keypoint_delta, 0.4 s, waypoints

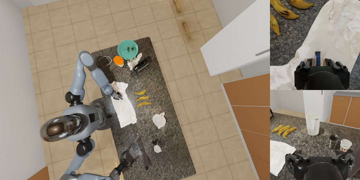R -37 1082 -481, 63 57 53, 64 0 -77, 103. L -185 1295 65, 27 94 -21, -60 0 -80, 42. Camera 1329, 0 99 13, 100 0 0

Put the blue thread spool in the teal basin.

L504516499526500536474500468
